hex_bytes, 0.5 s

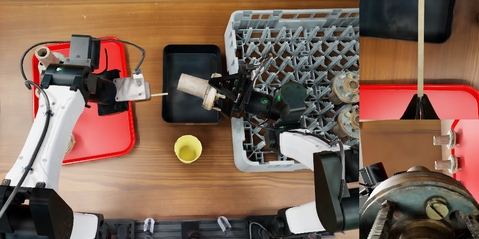R 82 697 294, -95 1 30, 0 100 -4, 93. L -128 727 288, 41 89 21, 11 18 -98, 4. Camera 909, 0 95 30, 100 0 0

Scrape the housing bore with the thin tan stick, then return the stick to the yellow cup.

80080080080080080072988B613815794866A90FFF
